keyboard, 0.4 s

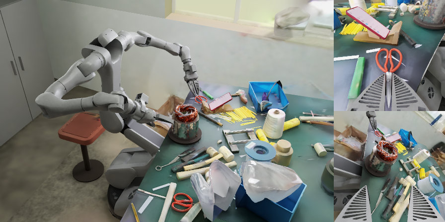R -22 974 1311, 59 68 43, 81 -46 -37, 110. L 217 1202 1979, 26 71 -66, -93 0 -37, 14. Camera 1226, 0 56 83, 100 0 0

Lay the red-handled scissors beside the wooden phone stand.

R> z2 L> d1 x14
